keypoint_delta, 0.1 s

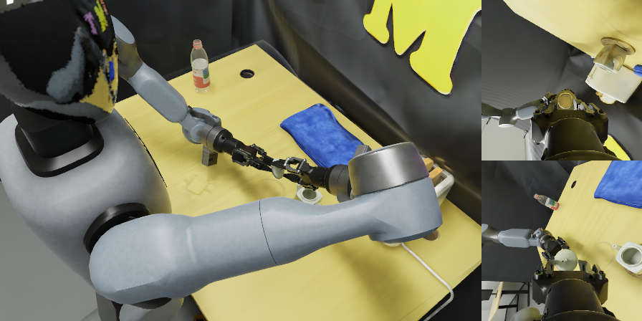R 98 837 676, -64 51 58, 59 80 -5, 55. L 82 846 688, 74 -15 -65, 64 45 62, 36. Camera 1026, 0 76 65, 100 1 0

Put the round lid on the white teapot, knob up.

R499500501525532497476466501 L500500500508506508492494492
